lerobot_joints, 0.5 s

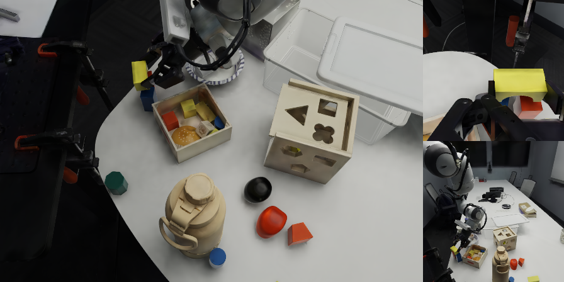R joints -11 49 20 -115 -12 109 12, 322 78 100, -78 -7 -62, -10 100 2, 60. Camera 432 -387 663, 4 45 -89, 100 -7 1
{"j1.pos": -10.9, "j2.pos": 49.2, "j3.pos": 19.8, "j4.pos": -114.8, "j5.pos": -12.0, "j6.pos": 109.1, "j7.pos": 12.0, "grip.pos": 69}

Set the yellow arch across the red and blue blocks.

{"j1.pos": -10.1, "j2.pos": 51.6, "j3.pos": 19.0, "j4.pos": -112.3, "j5.pos": -12.2, "j6.pos": 108.8, "j7.pos": 13.2, "grip.pos": 24}
